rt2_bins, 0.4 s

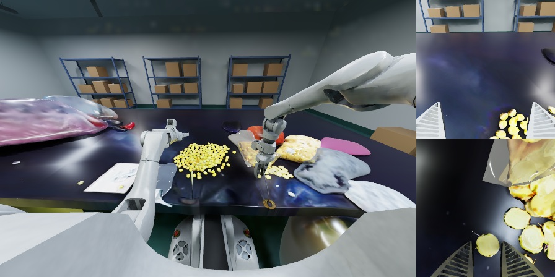R 284 -296 20, 0 0 -100, 39 -92 0, 38. L 521 230 188, 92 -1 -40, -1 -100 -1, 119. Base. Camera -244 24 566, 88 -1 -48, -1 -100 -1

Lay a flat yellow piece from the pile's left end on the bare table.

0 128 128 124 128 128 128 172 128 128 128 128 128 128 3 128 128 128
